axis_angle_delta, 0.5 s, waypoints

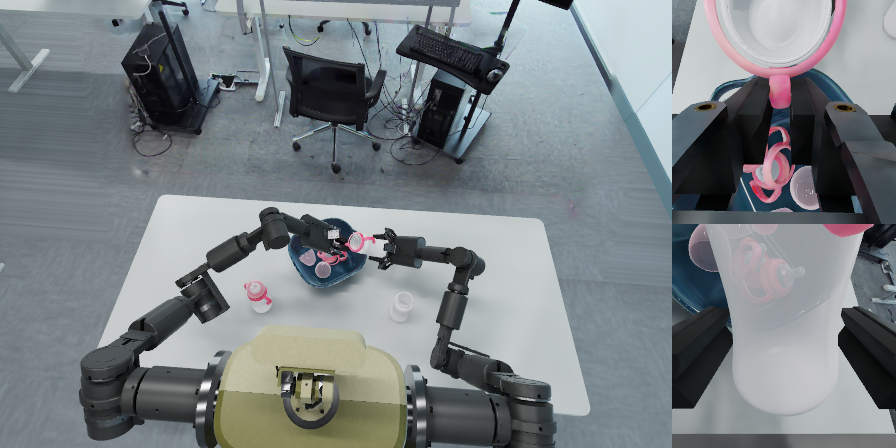R 546 -136 152, 39 65 -65, 90 -14 41, 64. L 523 -35 197, 21 -60 -77, -98 -9 -20, 11. Camera -80 -42 1289, 53 3 -85, 7 -100 1

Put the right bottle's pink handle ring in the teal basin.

right position: 0.3 -0.1 0.4; rotation: 0.45 -0.89 -0.10 0.6; gripper: 2.3
left position: -1.5 4.5 5.7; rotation: -0.12 0.22 0.97 0.2; gripper: 0.0
